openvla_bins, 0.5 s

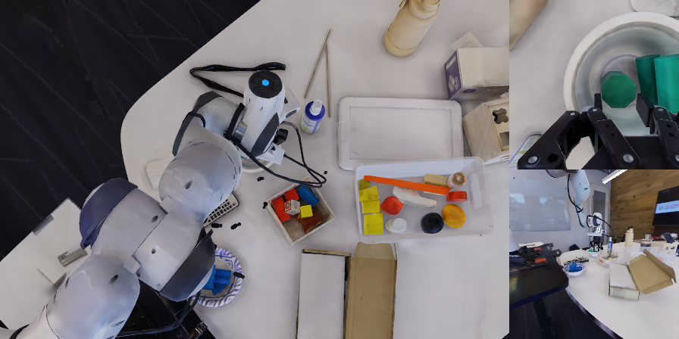R 12 -77 1413, -3 29 96, -96 -28 6, 45. Camera 1428, 0 -19 -98

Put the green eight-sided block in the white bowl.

126 118 65 128 128 128 132
